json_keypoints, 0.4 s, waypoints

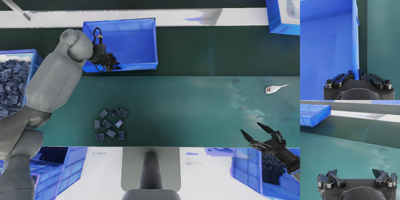R 294 -454 140, 75 30 -59, 35 -94 -3, 89. L 629 182 73, 20 -33 -92, -98 -5 -20, 11. Camera 290 3 710, 22 1 -97, 0 -100 -1
{"right": {"points": [203.8, -489.8, 211.4, 274.4, -402.6, 142.1, 312.8, -505.0, 138.7]}, "left": {"points": [604.8, 221.8, 183.9, 614.1, 181.5, 70.2, 644.5, 183.0, 76.4]}}

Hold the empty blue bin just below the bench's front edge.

{"left": {"points": [606.3, 221.4, 188.6, 622.5, 181.3, 76.2, 642.1, 182.3, 80.4]}}
